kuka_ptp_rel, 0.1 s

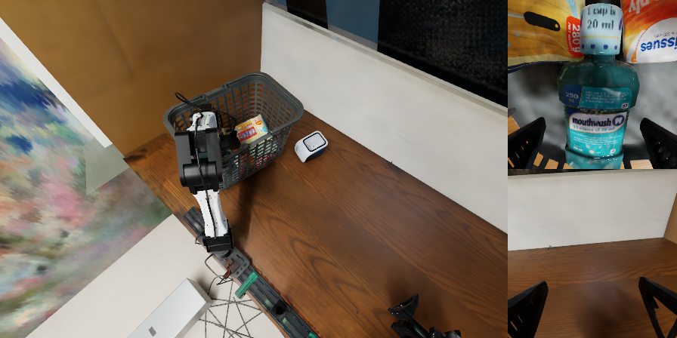R joints -7 1 1 -4 -2 2, 242 -268 181, 99 -7 -8, -7 -100 -2, 97. L joints 52 107 76 -54 3 76, 228 526 75, 9 4 -100, -42 -91 -7, 96. Camera -44 64 819, 38 36 -85, 69 -72 0

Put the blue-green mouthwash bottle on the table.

L: PTP_REL {A1 -0.03, A2 0.61, A3 -0.44, A4 1.02, A5 0.00, A6 -0.04}
